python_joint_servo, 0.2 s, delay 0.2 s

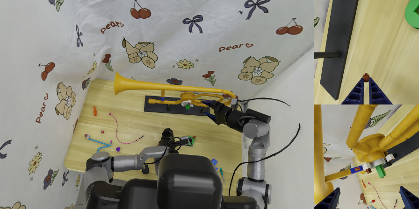R joints -26 -31 -10 -100 -72 74 -39, 493 -166 254, 58 63 -52, -36 -37 -86, 80. L joints -39 26 -66 -111 -6 79 84, 393 -13 100, 68 -22 -70, -73 -27 -63, 9. Camera 20 56 1292, 41 2 -91, 7 -100 1
right.servo_j([-0.462, -0.548, -0.179, -1.751, -1.252, 1.292, -0.680])
right.gripper.move(0.080)
left.servo_j([-0.681, 0.446, -1.144, -1.944, -0.109, 1.370, 1.470])
left.gripper.move(0.009)

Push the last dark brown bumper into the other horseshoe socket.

right.gripper.move(0.079)
left.servo_j([-0.757, 0.390, -1.240, -1.824, -0.273, 1.316, 1.581])
left.gripper.move(0.000)
